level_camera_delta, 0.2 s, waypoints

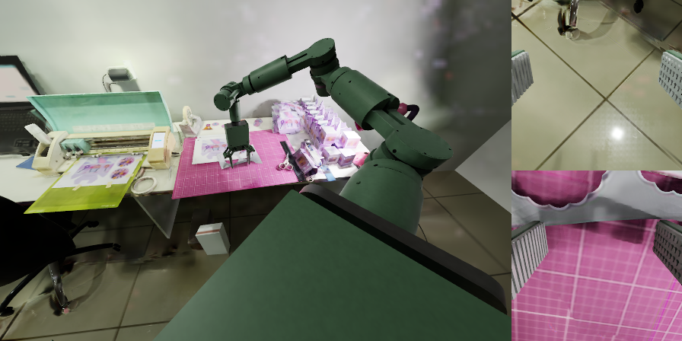R -80 570 622, 1 100 -3, 94 0 35, 75. L -700 795 -26, -56 69 45, 65 3 76, 85. Base. Head -49 46. Camera 581, -1 70 71, 100 1 0

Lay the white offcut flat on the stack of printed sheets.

R498500502501500500502 L500500500 B500500500 E502500
